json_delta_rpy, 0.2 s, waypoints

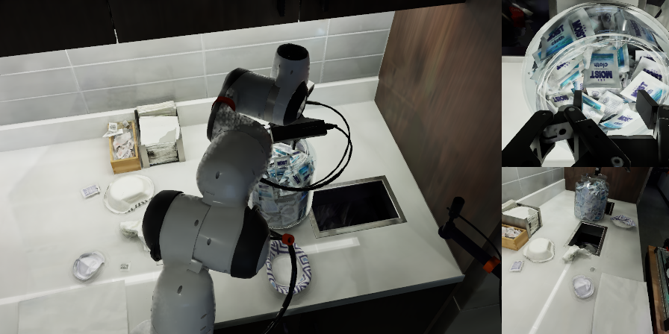R 566 -299 272, 7 1 -100, -9 100 0, 58. Camera -359 -95 1322, 63 -8 -77, -13 -99 0

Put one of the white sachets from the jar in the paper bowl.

{"arm": {"position": {"x": 5.0, "y": -0.7, "z": -25.0}, "rotation": {"roll": 0.2, "pitch": 2.2, "yaw": 0.3}}}
